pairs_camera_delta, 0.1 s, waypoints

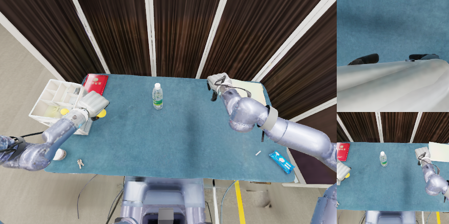R 205 -84 634, -7 47 88, -6 -88 46, 55, tips -3 88 122, -14 133 142, -18 79 85, -37 77 79, -49 76 65. L -308 4 604, -4 47 88, 34 -83 45, 40, tips 13 89 118, 32 124 142, 28 79 84, 40 80 69, 58 77 63. Camera 794, 4 -46 -89

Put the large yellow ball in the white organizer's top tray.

R: position x=+0 y=+0 z=+0 rotation rx=+0.0 ry=+0.0 rz=+0.0 grip=+5 thumb thumb_x=+0 thumb_y=+0 thumb_z=+0 index index_x=+0 index_y=-1 index_z=+0 middle middle_x=+0 middle_y=+0 middle_z=+0 | L: position x=-61 y=-26 z=-35 rotation rx=+0.6 ry=-5.7 rz=-10.6 grip=-40 thumb thumb_x=+0 thumb_y=+0 thumb_z=+0 index index_x=+0 index_y=+0 index_z=+0
